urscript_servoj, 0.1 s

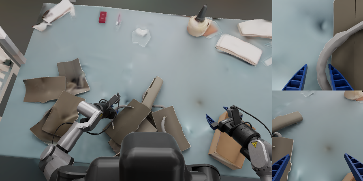R joints 38 -59 -33 -117 76 -39 46, 343 -413 251, 76 31 -56, 38 -93 0, 102. L joints -25 35 -28 -92 -136 -62 -75, 434 133 37, 35 -35 -87, -70 -72 1, 39. Camera 13 16 1252, 41 -1 -91, 0 -100 1
servoj([0.6704, -1.0303, -0.5719, -2.0476, 1.3337, -0.6868, 0.7952]) # right
rq_move(0) # right
servoj([-0.4362, 0.6097, -0.4853, -1.5991, -2.3792, -1.0775, -1.3126]) # left
rq_move(157) # left

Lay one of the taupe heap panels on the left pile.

servoj([-0.4363, 0.6060, -0.4870, -1.6006, -2.3820, -1.0769, -1.3135]) # left
rq_move(171) # left
